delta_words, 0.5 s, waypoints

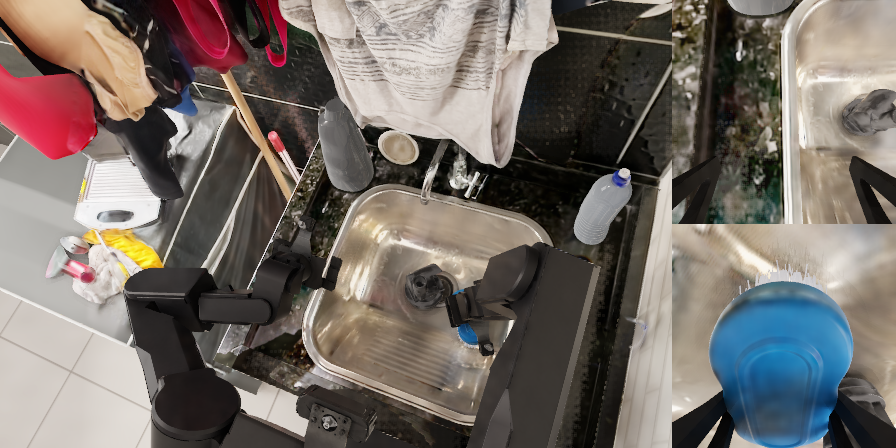R 79 1177 327, -12 98 13, -98 -9 -17, 62. L -230 964 404, 24 80 54, 92 0 -40, 99. Camera 1029, -17 88 44, 98 19 0

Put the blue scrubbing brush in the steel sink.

R right 3 up 1 away 7 tipaway 1 ccw 1 close 41
